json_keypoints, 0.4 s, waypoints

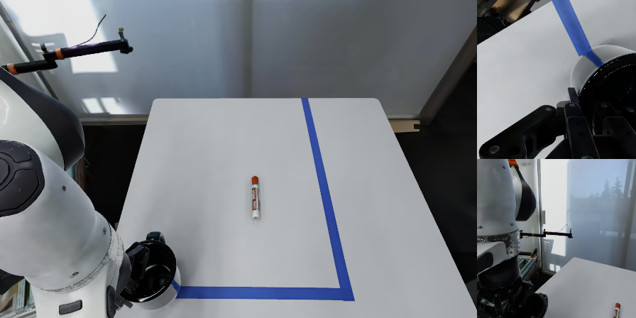R 197 -300 120, 0 1 -100, 79 62 0, 12. Camera 319 -480 631, 24 58 -78, 93 -37 0
{"arm": {"points": [197.0, -300.7, 240.4, 183.8, -309.7, 120.3, 209.4, -289.7, 120.4]}}

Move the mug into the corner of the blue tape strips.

{"arm": {"points": [311.3, -291.9, 248.8, 306.8, -300.3, 128.8, 315.8, -282.0, 128.9]}}
